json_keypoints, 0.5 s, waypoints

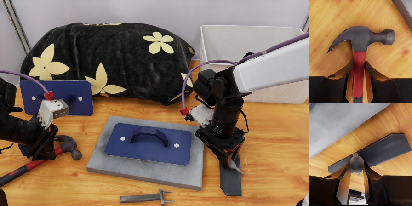R 211 -194 19, 0 1 -100, 71 -70 -1, 23. L 226 286 21, 38 -45 -81, -74 -67 3, 23. Camera -155 -23 549, 75 4 -67, 3 -100 -2
{"right": {"points": [211.1, -195.7, 139.3, 195.4, -179.1, 19.5, 226.3, -209.7, 19.1]}, "left": {"points": [180.0, 339.3, 118.2, 209.9, 271.2, 21.6, 241.4, 300.0, 20.5]}}

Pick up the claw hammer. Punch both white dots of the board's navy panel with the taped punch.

{"right": {"points": [206.0, -202.9, 157.6, 203.0, -187.4, 38.2, 217.5, -201.1, 37.7]}, "left": {"points": [176.3, 337.1, 150.0, 219.6, 277.1, 55.0, 234.8, 290.1, 55.8]}}
